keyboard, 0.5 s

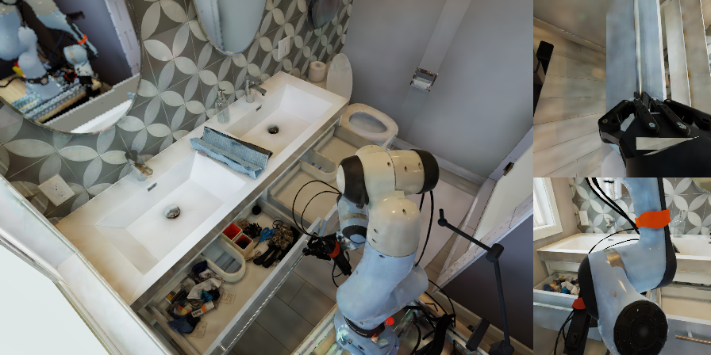R 167 1152 572, -73 68 6, -58 -66 48, 13. Camera 1043, 0 76 65, 100 0 0

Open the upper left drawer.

> d11 s8 x12
